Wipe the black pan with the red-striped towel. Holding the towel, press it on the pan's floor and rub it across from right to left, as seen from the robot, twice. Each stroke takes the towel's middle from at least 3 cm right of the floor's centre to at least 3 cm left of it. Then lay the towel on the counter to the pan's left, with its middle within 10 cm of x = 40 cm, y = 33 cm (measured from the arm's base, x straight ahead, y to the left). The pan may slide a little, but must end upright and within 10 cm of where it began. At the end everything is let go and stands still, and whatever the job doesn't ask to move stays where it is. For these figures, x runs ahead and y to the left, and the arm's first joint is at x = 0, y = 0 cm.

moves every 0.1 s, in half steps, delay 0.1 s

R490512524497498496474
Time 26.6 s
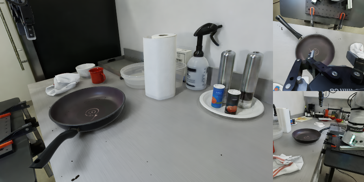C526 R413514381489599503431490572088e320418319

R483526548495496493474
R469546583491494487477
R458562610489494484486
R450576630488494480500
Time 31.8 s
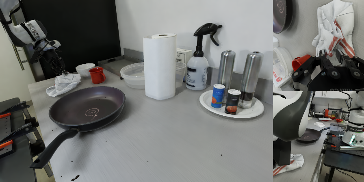C526 R384580480549582472428557540036e370445410

R493514487
R493514487
R493514487
R493514487
R493514487
R493514487
R493514487
R493514487
R493514487
R493514487
R493514487
R493514487
R493490487
R493464487
R495428485503502506490
R495394483503504506490
R503360465501506504466
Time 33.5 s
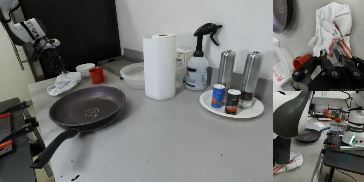C526 R384577481549583473428556541031e370443408

R512340447498510502471
R532346410496514503471
R547360383496516503471
R565398353496518503490
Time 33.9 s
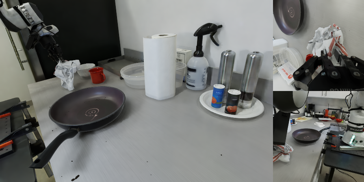C526 R388558477547584471430555546029e368432399

R574430333498520502490
R576460324498522502490
R575478327501522504490
R573486329503522504490
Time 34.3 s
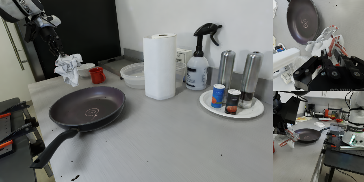C526 R400548457544583464436557553029e367421384

R572486335505522505490
R571486338505520505490
R571484340505520503490
R571484342505518503490
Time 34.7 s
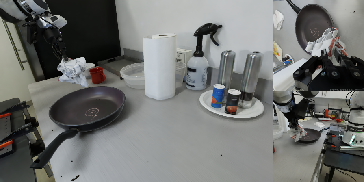C526 R414549434539582458443557560028e365416373

R570484344507516503490
R573484348507510503490
R575484349506506501490
R575490351513500506490
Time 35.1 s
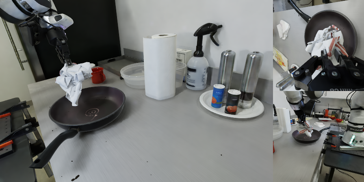C526 R427548411533583455449556565028e363412364

R576496353520498510490
R567528369530496519490
R557558383537496523490
R538596432542494527490
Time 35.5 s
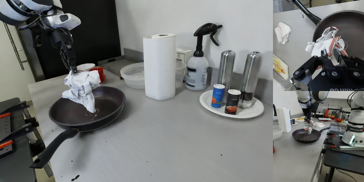C526 R439551390526589462447546571028e362411356

R524624475544494530490
R533620522545496532490
R548610550543498534490
R552598549535500532474
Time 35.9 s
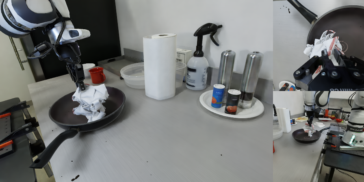C526 R445564386515598484441521578025e372413355

R545598542530498531475
R525594534521498523475
R502602532512498518476
R484592523507500515479
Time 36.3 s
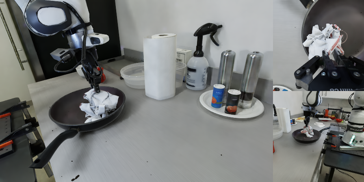C526 R456569391506600498439506579021e383418357

R473576517505500513479
R463568511505502513479
R459564508503502514490
R456562506502502512490
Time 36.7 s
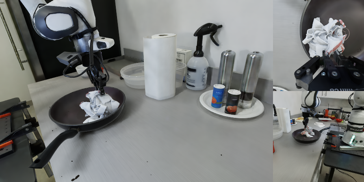C526 R459571392505600499438504579020e388420358

R456562506502502512490
R456560506502502512490
R456558506502502512490
R456558506502502512490
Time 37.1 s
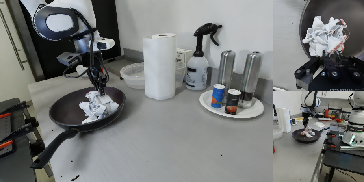C526 R458572392505600499438504579020e388421358

R458558506502502512490
R458558506502502512490
R458558506502502512490
R458556506502502512490
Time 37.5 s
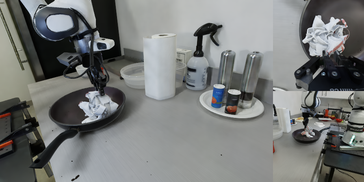C526 R458572392505600499438504579020e388421359

R458556506502502512490
R458556506502502512490
R453554509502502512490
R449550512502502512490
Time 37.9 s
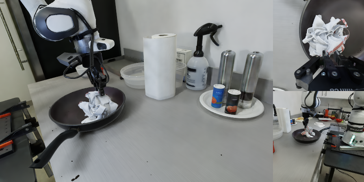C526 R458572392505600499438504579020e388421359

R439544520502502512490
R430540528502502512490
R420536542502502512490
R412532551502504510490
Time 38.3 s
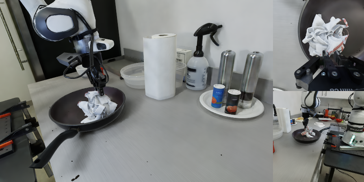C526 R457572394504600499437504578020e388421359

R407528559502506510490
R408524562504506509490
R414520561503506507490
R421518556503506506490
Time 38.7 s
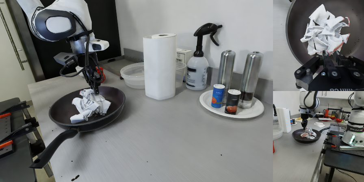C526 R450574401502600499437502578020e387420361

R427514553503506506490
R435512553503504504490
R436512551503504504490
R438514551502506502490
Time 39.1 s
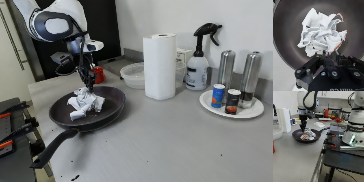C526 R443575408501600499437501578019e385420364

R446514539502506502490
R452514536
R457514531
R461516528
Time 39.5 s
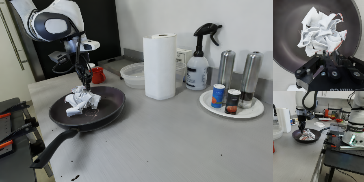C526 R438575414501600499438501578019e384420367

R462516526
R464518523
R465518521
R467520521
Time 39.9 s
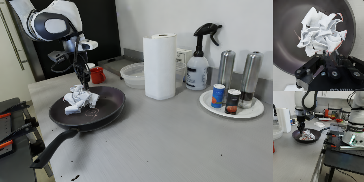C526 R435575417501600499438501578019e383420368

R467522521
R469522520
R470522516
R472522514
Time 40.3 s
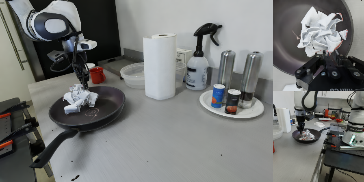C526 R434575419501600499438501579019e383420368

R474524511
R475524509
R500500500500500500490
hold
R500498500
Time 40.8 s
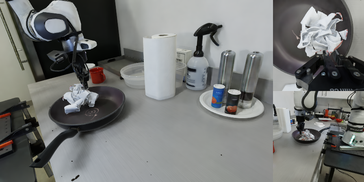C526 R434575419501600499438501579019e383420369

hold
R496502499
R496502499
R496502499
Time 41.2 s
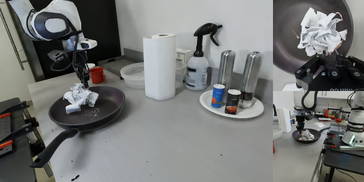C526 R434574419502600499438502579019e383420368

R493502497
R493502497
R493502497
R493502497
R493504497
R493504497
R493504497
R497490493498502502490
R499478486498504502490
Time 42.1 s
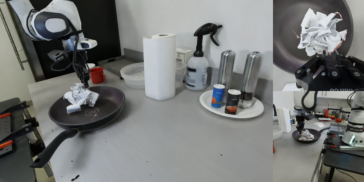C526 R435574419502600499438502579019e382420368

R508462470498508502490
R514450457498512502490
R526452432499516504490
R534456412501516504490
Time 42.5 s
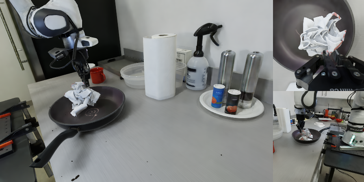C526 R437572417502600499442502581019e381419366

R541466396501516504490
R542476388500516502490
R540484392500516502490
R538490399502516502490
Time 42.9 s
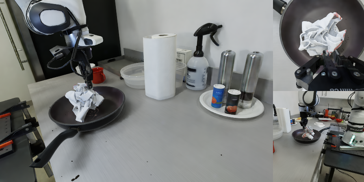C526 R445569403501600498449502586019e381417361

R523508426503514504490
R513526451502514502490
R502534477502512502490
R497540494504510501490
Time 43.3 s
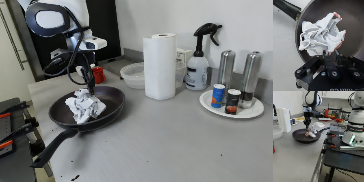C526 R450571391499600498455502589019e383418359

R496530501504510501490
R498520500502508502490
R498512500502506500490
R500510500502506500490
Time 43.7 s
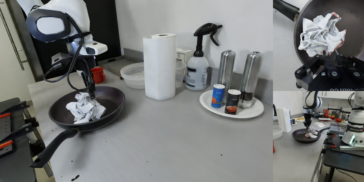C526 R449574391499600499457501590019e385419360

R500510500502506500490
R498510502
R498510502
R498510502
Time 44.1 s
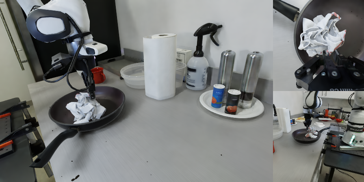C526 R450574391499600499458501591018e385419360

R498510502
R495512507
R492516510
R483520519
R475524529
R465524541
R455524549
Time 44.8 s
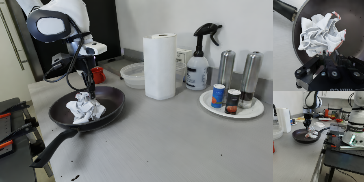C526 R449574393500600499458501591018e385419360

R447524553
R443522552
R440522550
R440520550
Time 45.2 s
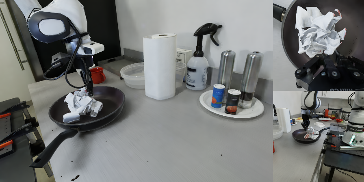C526 R445575400500600499459501591017e385420363

R442520550500502502484
R449512551500500500485
R453508550502500500485
R456508547
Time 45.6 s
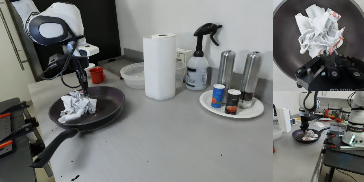C526 R437578407499600499459500591015e384421367

R464510533
R465512529
R464514525
R464516525
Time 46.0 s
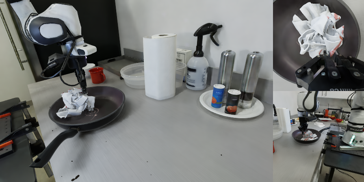C526 R434578413499600500459500591015e383421369

R464516525
R464518525
R466518523
R468518522
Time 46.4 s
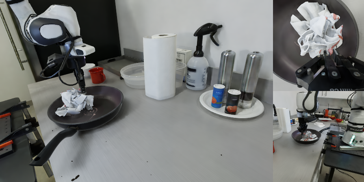C526 R432579415500600500459500591014e383421371

R468520522
R471520518
R476518513
R480520510
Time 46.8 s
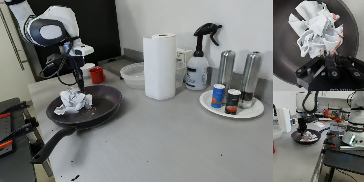C526 R430579418500600500459500591014e383421372

R481520508
R481522508
R500500500
hold
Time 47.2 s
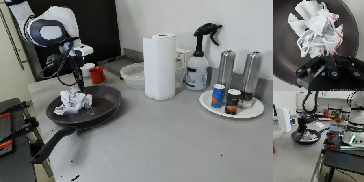C526 R430579418500600500459500591014e383422372

hold
hold
hold
hold
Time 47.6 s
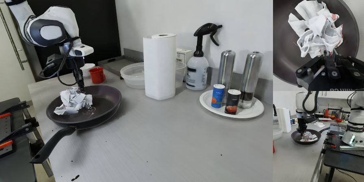C526 R430579418500600500459500591014e383422372

hold
hold
hold
hold
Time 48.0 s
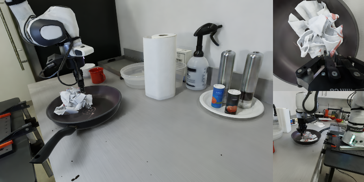C526 R430579418499600500459500591014e383422372

hold
hold
hold
hold
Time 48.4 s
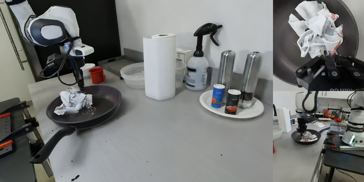C526 R430579418499600500459500591014e383422371

hold
R503486493
R508472488
R521456470
R536440452
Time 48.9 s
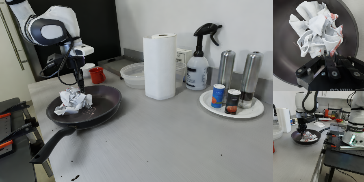C526 R430579417498600499459500591014e383421371

R555442426
R568450410
R574464398
R575474392
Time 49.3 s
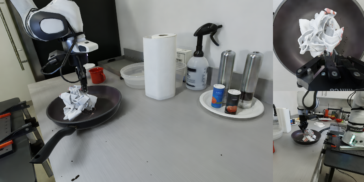C526 R438574408498600499459501591013e382419366

R559500413503500495490
R543522439
R527534470
R519542490
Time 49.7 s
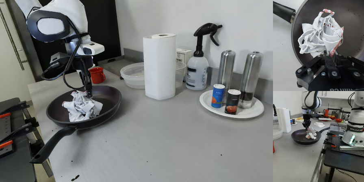C526 R446575396499600498460501592013e385419362

R512538490
R506530487
R505520485
R503518483
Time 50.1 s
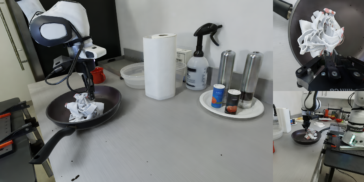C526 R447578396499600499460500592013e388421363

R503518483
R503518483
R503516483
R503516483
R500520488
R495522493
R487526505
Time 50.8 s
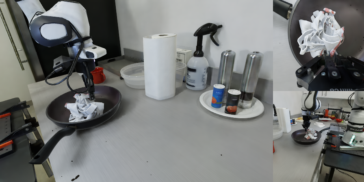C526 R447578397499600499460500592013e388421363

R480530514
R470528524
R462528534
R453524542
